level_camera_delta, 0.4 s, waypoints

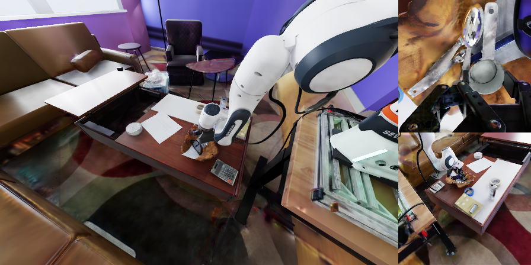R 37 643 525, -10 94 31, -96 0 -30, 52. Camera 686, 3 76 65, 100 -4 0

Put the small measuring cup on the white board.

R502499499500500499460
